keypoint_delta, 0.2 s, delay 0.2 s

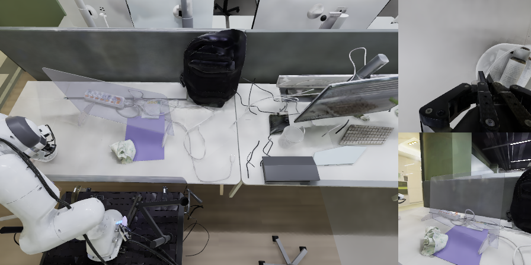R -903 1045 393, -16 99 0, -98 -16 -6, 4. Camera 1106, -1 90 44, 100 1 0

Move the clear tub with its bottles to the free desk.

R503501496496499500505501501
